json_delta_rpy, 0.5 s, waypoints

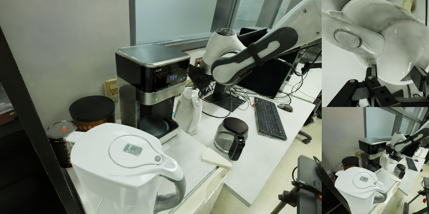R 716 -236 246, 26 -25 -93, 88 -33 33, 53. Camera 432 517 653, 46 -69 -55, -80 -59 7

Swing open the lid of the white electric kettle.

{"arm": {"position": {"x": -2.0, "y": 1.8, "z": 4.0}, "rotation": {"roll": -6.0, "pitch": -6.9, "yaw": 0.8}, "grip": 0.16}}
